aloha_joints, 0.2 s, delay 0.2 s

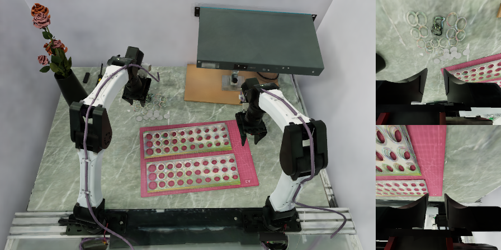R joints 10 103 79 -67 0 5, 282 -251 87, -2 0 -100, 10 -100 0, 44. L joints -14 130 120 -64 0 0, 463 190 94, 29 -7 -96, -24 -97 0, 45. Camera -170 6 949, 52 -2 -85, -2 -100 1
[-0.246, 2.261, 2.093, -1.112, -0.002, -0.003, 0.52, 0.181, 1.803, 1.379, -1.177, -0.003, 0.082, 0.51]

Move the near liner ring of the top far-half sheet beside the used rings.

[-0.246, 2.261, 2.093, -1.112, -0.002, -0.003, 0.53, 0.181, 1.794, 1.376, -1.173, -0.001, 0.082, 0.52]
